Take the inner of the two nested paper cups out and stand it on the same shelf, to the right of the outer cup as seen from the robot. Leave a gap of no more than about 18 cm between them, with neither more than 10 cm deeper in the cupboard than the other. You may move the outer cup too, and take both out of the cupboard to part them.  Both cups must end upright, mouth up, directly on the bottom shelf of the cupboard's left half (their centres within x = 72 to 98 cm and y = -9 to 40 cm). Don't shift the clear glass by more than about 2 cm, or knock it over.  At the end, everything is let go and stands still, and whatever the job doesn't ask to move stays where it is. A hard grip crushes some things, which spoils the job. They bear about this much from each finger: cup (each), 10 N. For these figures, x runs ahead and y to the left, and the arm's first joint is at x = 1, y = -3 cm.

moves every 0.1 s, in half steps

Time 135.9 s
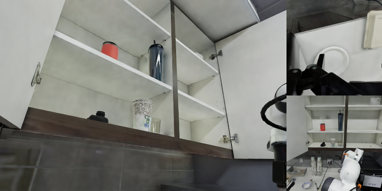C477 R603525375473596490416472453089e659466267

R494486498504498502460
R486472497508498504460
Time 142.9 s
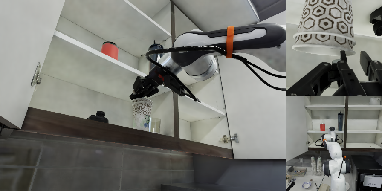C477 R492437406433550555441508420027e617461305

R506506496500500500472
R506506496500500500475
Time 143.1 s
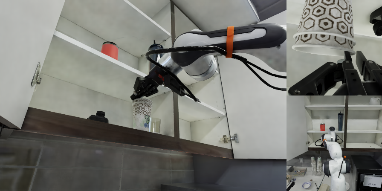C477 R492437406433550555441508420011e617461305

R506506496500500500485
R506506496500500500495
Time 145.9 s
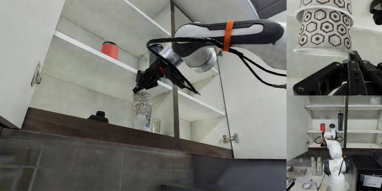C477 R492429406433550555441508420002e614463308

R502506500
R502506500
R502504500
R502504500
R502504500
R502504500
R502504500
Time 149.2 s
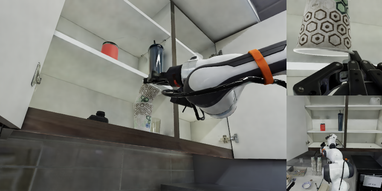C477 R503421394423482562436516425002e631458293

R525486484515502509498
R525476484510502503498
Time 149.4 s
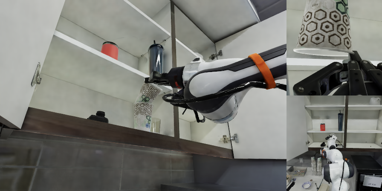C477 R504421392424477561435517426002e631458293

R527466480506502498498
R533456476
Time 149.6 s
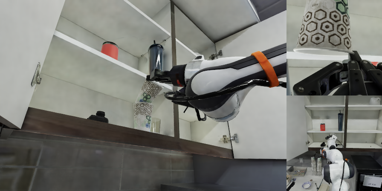C477 R506418391424476561435517426002e633458292

R529452456504498492498
R522450439503496488498
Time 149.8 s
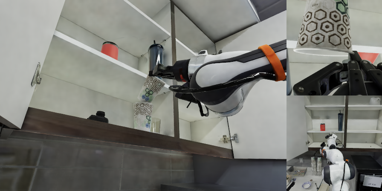C477 R508414388424475560436518426002e635458290

R493466426503490482498
R467482426501488478498
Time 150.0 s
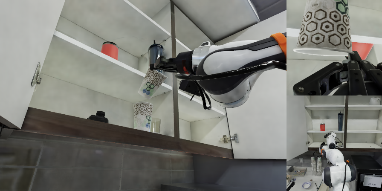C477 R508411381421478557439520424002e638458288

R446496429501486476498
R455500459501490480498
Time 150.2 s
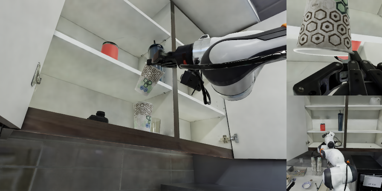C477 R504412375418482554443523421002e640458287

R446510473497492478498
R435518484490492475498
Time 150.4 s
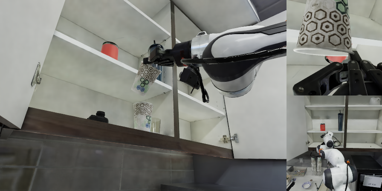C477 R501414372416487552446524419002e641459287

R433518488490492473498
R426524503482494471498
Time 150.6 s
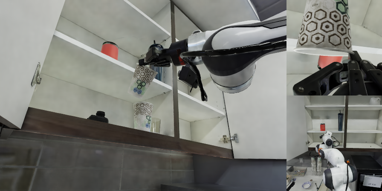C477 R497417370414495551450524417002e640458287

R421532521476496469498
R434522530480498475498
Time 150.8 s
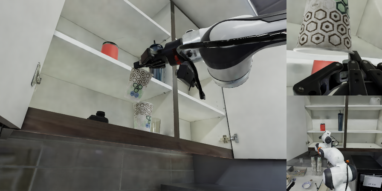C477 R493421370414505550452524415002e639458288

R435518544473502478498
R431520554466504476498
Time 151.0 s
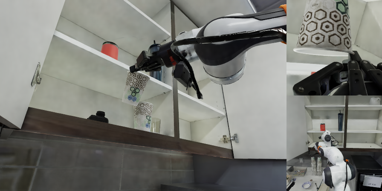C477 R490424372415515550453522414002e636458289

R430520564460506472498
R426514573458508471498
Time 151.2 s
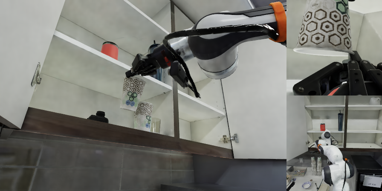C477 R486428376417527549453517413002e632458292

R429514577460510472498
R430514574464510476498
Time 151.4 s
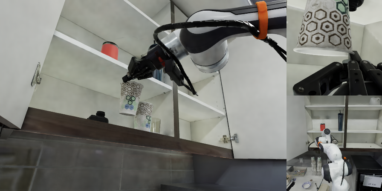C477 R483431380421539548452512413002e626459296

R438508562473508484498
R447512551481506489498
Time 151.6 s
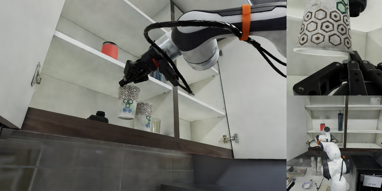C477 R480433384425545547451508413002e620460300

R458514541488504493498
R468514532492502495498
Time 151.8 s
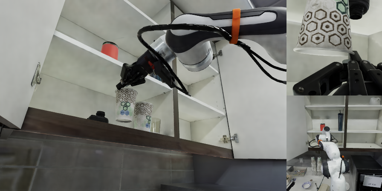C477 R478435386426548547450506414002e616461302

R475510524494502494498
R483508515
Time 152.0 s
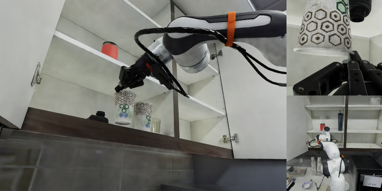C477 R477436388427550547449506414002e614462303

R487506509
R490508507
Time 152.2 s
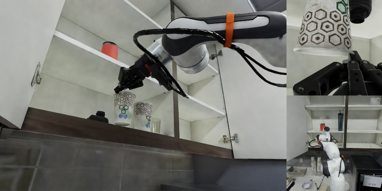C477 R476437388427550546449506414002e614462304

R490508507
R492514506
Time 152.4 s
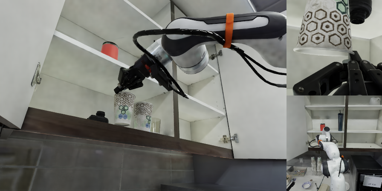C477 R476438388427550546449506414002e614462304

R492518506
R492514504
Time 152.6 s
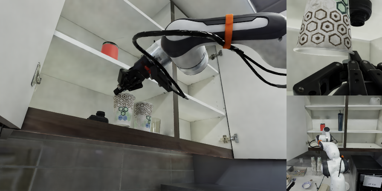C477 R476439388428551546449506414002e614462304

R494506504
R494500504
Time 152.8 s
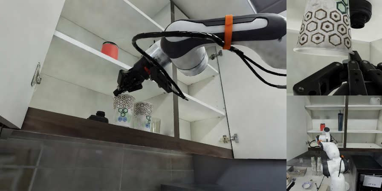C477 R476440388428552546449506414002e614462304

R494498504
R494498504
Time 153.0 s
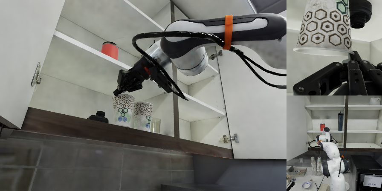C477 R476440388428551546449506414002e614462304

R496498504
R496500504
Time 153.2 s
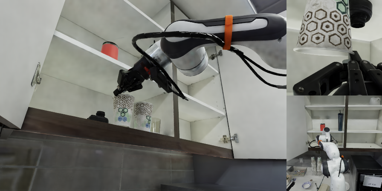C477 R476440389427551546449505414002e614462304

R496500502
R496500502
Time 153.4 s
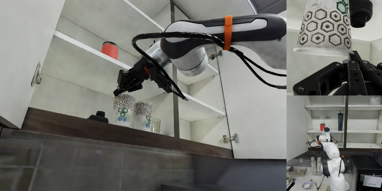C477 R476440389427551546449505414002e614462304

R496500500
hold
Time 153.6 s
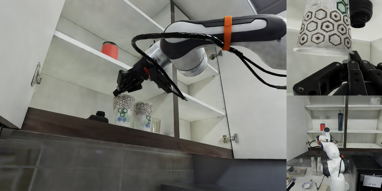C477 R475440389427551546449505414002e614462304

hold
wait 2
R500498500500500502526
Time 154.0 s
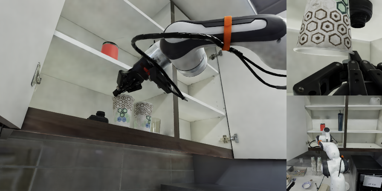C477 R475440389427551546449505414003e614462304

R500498500500500502526
R500498500500500500524
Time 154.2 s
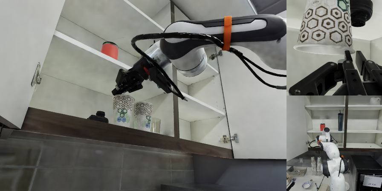C477 R475440389427550546449505414019e614462304

R500502500498500500514
R500502500498500500505
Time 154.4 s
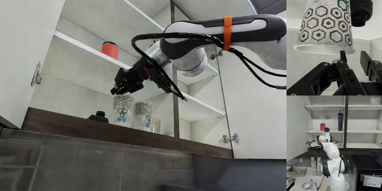C477 R475440389427550546449505414029e614462304

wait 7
R502490496
R506478494
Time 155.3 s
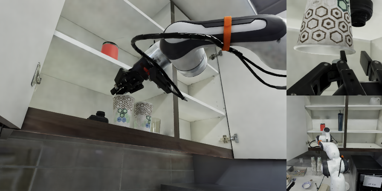C477 R475439389427550546449505414029e613462304

R520464501
R533454508500502500500
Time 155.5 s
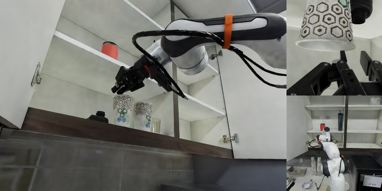C477 R476437389427550547449505414029e614462304

R552464529500508504500
R567478546498512506500
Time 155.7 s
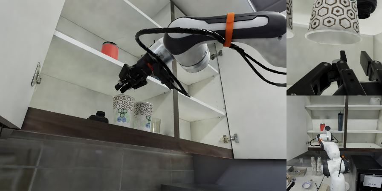C477 R479434391427549548447504415029e614462304

R563492544498514504500
R569500548498516506500
